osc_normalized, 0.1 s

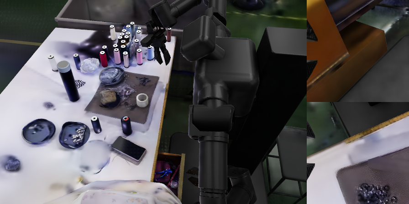R 233 -388 335, -29 11 -95, 86 -42 -30, 39. L 17 186 117, 63 -40 -67, -36 61 -71, 30. Camera 114 755 1325, 10 -64 -76, -99 -16 0

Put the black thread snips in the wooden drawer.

[0.019, -0.091, 0.012, -0.024, 0.013, 0.013, 0.25, 0.000, 0.000, 0.000, 0.000, 0.000, 0.000, 0.44]
